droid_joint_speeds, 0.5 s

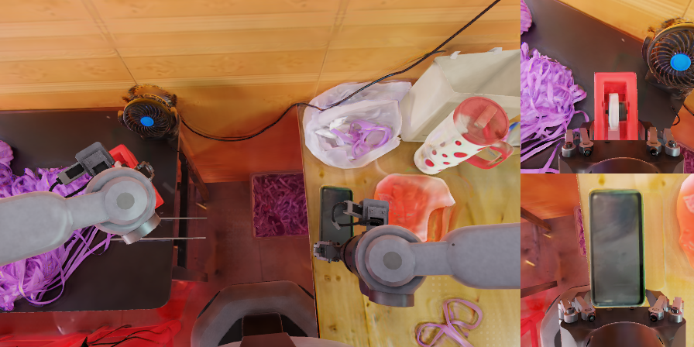R joints -147 -29 83 142 148 7 64, 233 -179 36, 14 0 -99, -16 -99 -2, 79. L joints -40 -34 95 -125 -145 -21 -75, 430 269 82, 43 27 -86, 52 -85 -1, 61. Camera 174 3 796, 32 -3 -95, -9 -100 1

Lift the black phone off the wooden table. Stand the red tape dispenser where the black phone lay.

[0.55, 0.56, -0.06, -0.10, -0.25, -1.47, -0.32, 0.58, -0.03, -0.12, 0.10, -0.21, 0.32, 0.46, 0.31, 0.77]
